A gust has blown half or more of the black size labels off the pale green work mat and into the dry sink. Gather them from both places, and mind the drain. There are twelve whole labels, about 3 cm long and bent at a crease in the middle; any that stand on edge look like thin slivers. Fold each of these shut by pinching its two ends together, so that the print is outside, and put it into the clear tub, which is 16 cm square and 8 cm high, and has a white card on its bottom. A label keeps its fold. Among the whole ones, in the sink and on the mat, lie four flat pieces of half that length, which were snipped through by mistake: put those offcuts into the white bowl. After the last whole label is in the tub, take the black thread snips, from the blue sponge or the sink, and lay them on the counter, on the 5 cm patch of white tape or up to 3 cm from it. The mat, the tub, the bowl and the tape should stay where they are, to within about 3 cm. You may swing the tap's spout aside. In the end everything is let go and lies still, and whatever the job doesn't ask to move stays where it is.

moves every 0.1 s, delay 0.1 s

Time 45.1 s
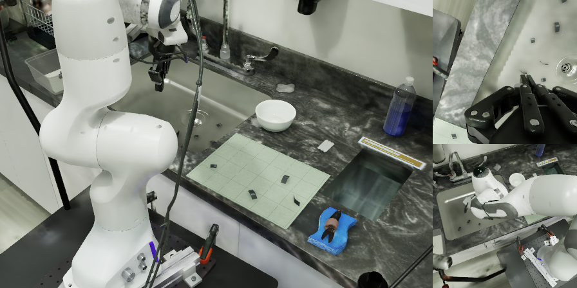C539 R453685541487599497522506597006e450558442

R427502571498474509495
R427503571498475508495
R426503571498476508495
R425504572499476508495
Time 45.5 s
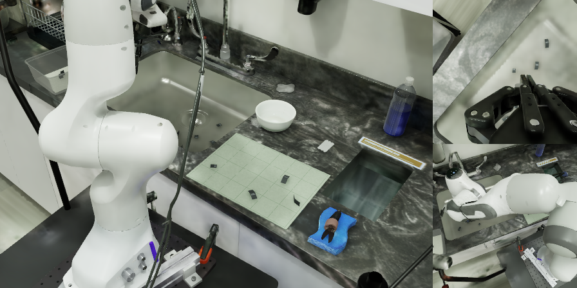C539 R432681560481598495495504600006e449564456

R425505572499477507495
R426506572499478506495
R422508563499479505495
R419510555499480504495
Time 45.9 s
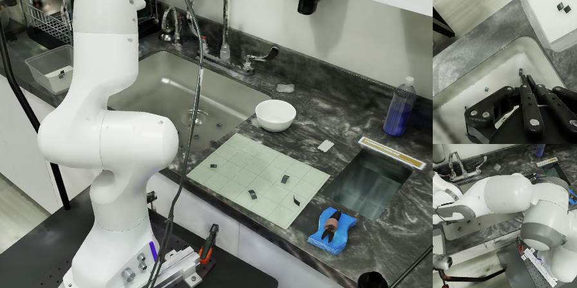C539 R410678578475597493472499596006e446574471

R415520541499483503495
R413529530499486502495
R425546521498491500495
R439560515498495498495
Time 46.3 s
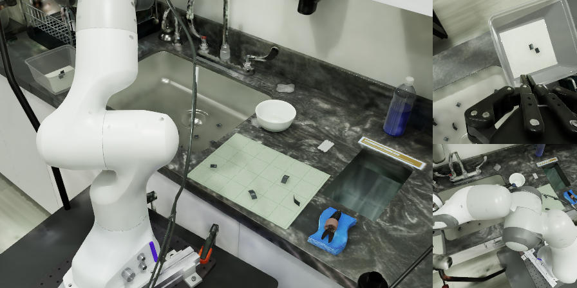C539 R385678589470595491456495590006e439587483

R458565511497499497495
R472565510497501496495
R483554510498502496495
R489543509499503496495
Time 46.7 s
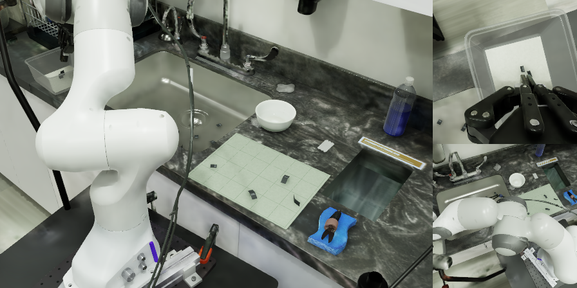C539 R371693591470594487451496587006e433599489

R493531508500503496495
R495522505500503496495
R496517503500503495495
R497516502499502495495
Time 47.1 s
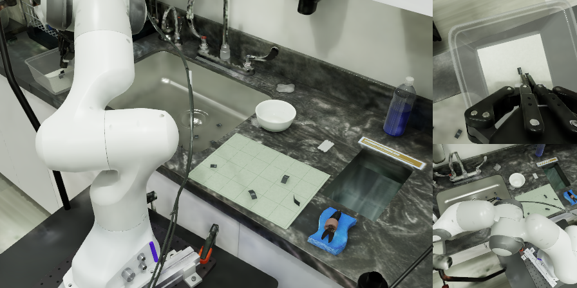C539 R370697592469594488452495587006e432603491

R497517501499502495495
R498518500499502495495
R498517499498502496495
R499513499499501497495
